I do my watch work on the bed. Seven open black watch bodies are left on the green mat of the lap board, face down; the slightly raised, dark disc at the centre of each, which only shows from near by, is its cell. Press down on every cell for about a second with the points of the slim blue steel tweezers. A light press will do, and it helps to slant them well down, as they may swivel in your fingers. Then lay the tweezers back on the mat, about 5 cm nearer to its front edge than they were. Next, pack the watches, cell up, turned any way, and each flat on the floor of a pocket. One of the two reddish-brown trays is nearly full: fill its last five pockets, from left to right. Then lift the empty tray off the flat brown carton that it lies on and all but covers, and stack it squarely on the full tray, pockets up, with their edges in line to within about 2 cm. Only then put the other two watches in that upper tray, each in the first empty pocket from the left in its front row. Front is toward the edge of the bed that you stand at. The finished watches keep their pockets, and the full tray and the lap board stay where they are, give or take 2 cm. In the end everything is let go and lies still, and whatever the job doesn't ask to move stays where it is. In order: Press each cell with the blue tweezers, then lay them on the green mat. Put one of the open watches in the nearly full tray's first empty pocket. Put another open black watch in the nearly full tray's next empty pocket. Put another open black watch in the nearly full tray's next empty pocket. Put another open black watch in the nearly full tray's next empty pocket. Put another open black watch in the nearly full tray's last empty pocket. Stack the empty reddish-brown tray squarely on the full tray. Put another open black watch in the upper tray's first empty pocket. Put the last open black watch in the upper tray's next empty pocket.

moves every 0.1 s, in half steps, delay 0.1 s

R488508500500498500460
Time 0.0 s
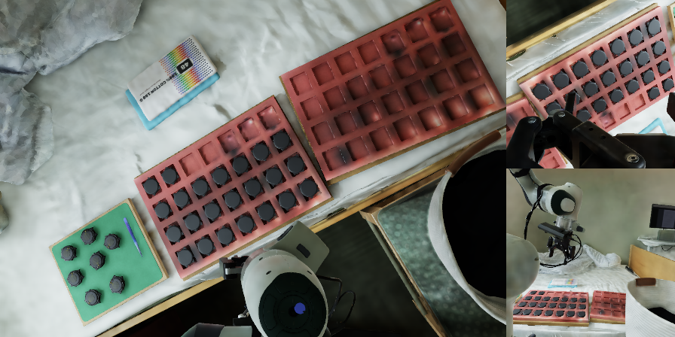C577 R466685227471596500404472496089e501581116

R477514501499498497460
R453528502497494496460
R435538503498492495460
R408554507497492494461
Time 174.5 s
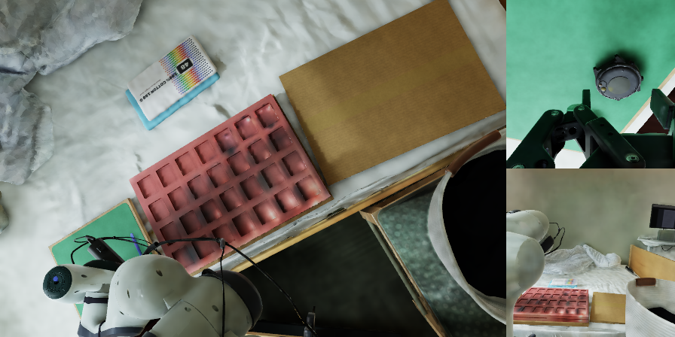C577 R336773191481595477577500437062e449649204

R504494502
R504494502
R504496500
R505498498
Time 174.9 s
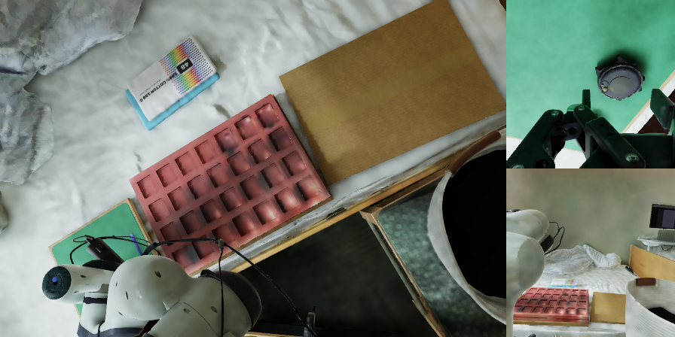C577 R336772191481596478578501437062e449649204

R506500497
R506500494
R505500496
R504500497
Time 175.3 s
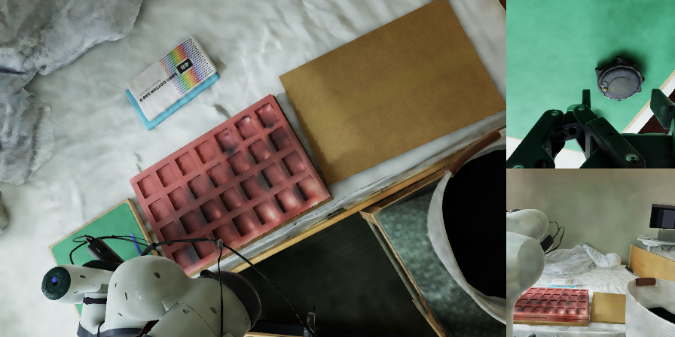C577 R337772191481596478578501437062e449649204

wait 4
R500508500
R500518500
R500526500
R496532498
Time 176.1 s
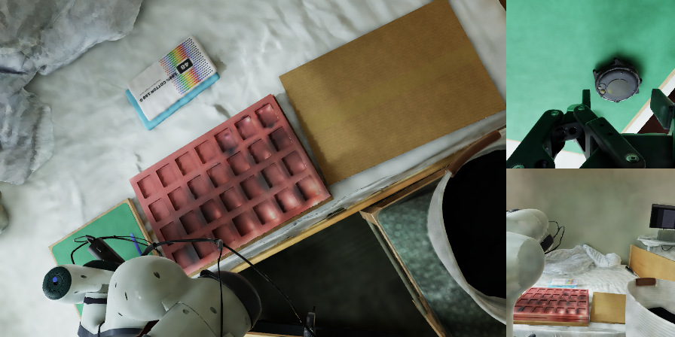C577 R338773192482596478578500437062e449649204

R492526493
R488522493
R484516491
R483514493
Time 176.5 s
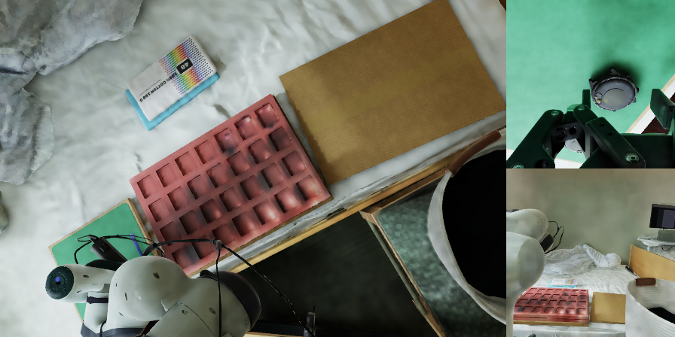C577 R339775192483596478578499437062e448649203

R483514493
R484514496
R484514496496502503460
R487512500499502502460
R488508500499502502460
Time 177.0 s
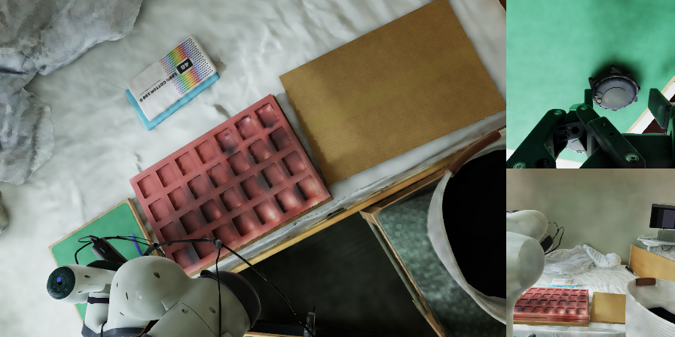C577 R337776191482596478577500436049e448650203

R495506497500500500460
R496504498500500500460
R496504498500500500460
R496504498500500500460
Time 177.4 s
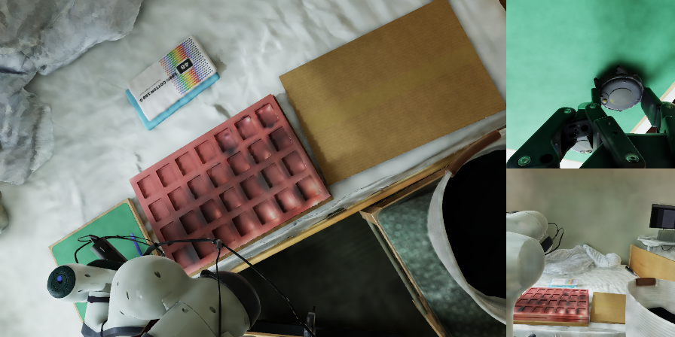C577 R337776191482596478577500436046e448651203

R496504498
R496504498
R496504498
R496504498
R496490498
R496476498
R500448500
R506422501
R528402511499496497490
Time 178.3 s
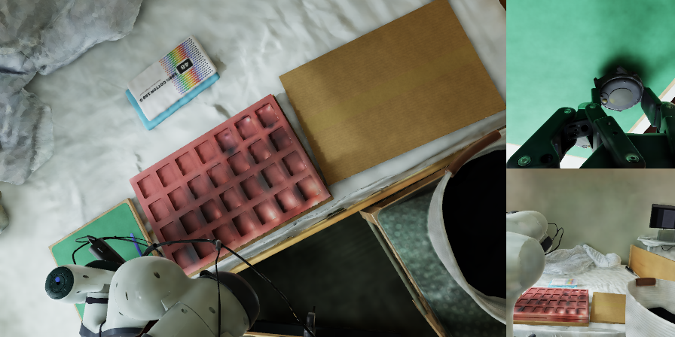C577 R335773190480595477577501437046e448649203

R555392521500494496490
R596404532501490494490
R629420539502484492490
R663444543502478492490
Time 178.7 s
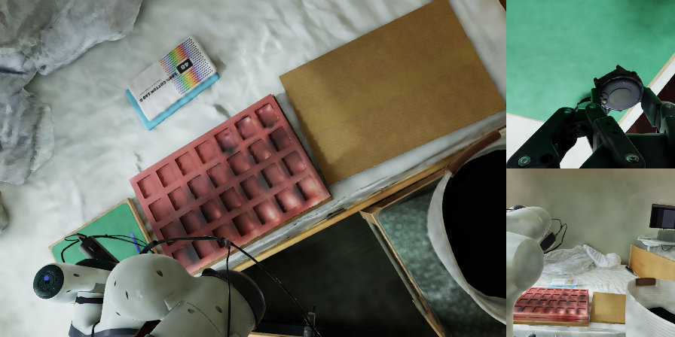C577 R337762194478595477578503437046e455643206

R683460545500476491490
R692468545500474491490
R693472544502472492490
R689470542502472492490
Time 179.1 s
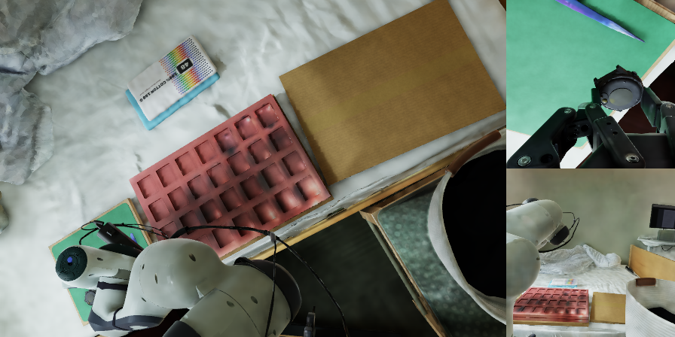C577 R358760204481595474583502444046e470636212

R684470539504472493490
R669470533504474493490
R656470528504474493490
R630478516505478491490
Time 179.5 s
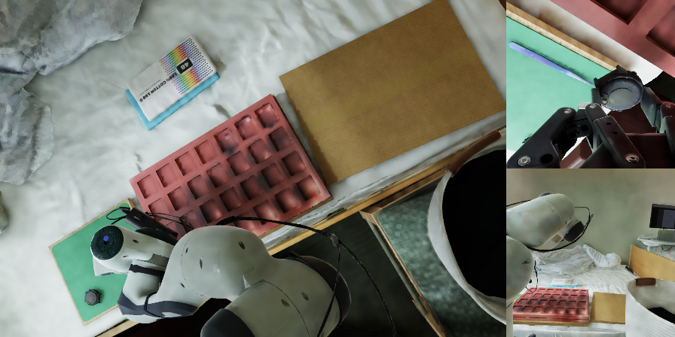C577 R379760211483595472588502452046e484632215

R609484509505480491490
R580498500505484491490
R559508496504486493490
R546504495506488494490
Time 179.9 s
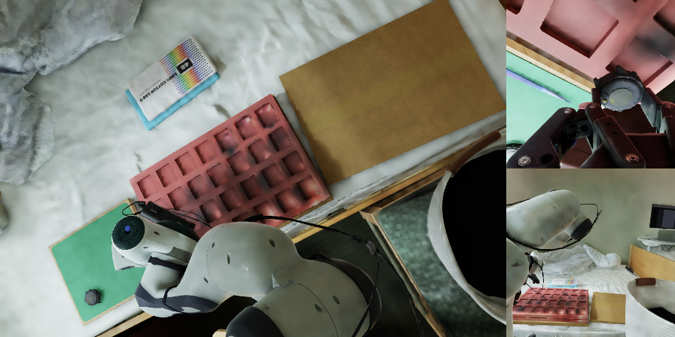C577 R388761213485594471590501456046e491630215

R539500496506490494490
R531494497506490494490
R529492497507492495490
R529492497507492495490
